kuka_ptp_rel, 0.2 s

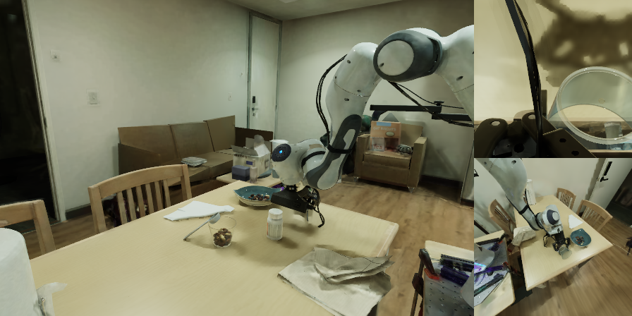R joints 2 35 -17 -117 -58 141 134, 544 -261 20, -5 -66 -75, 100 -8 0, 69. Camera 210 756 469, 53 -81 -24, -83 -55 1

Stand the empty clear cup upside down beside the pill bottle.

GRIP(29.4)
